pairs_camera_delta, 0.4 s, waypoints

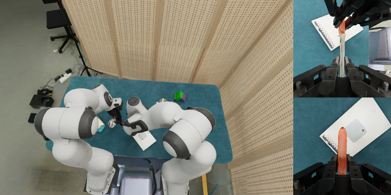R -83 200 1205, -3 55 84, -5 84 -55, 17. L -182 184 1193, 40 77 50, 3 53 -85, 9. Camera 1234, 2 -55 -84

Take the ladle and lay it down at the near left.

R: position x=+0 y=+0 z=+0 grip=-11 | L: position x=+0 y=+0 z=+0 rotation rx=+0.2 ry=-0.1 rz=+0.0 grip=-9
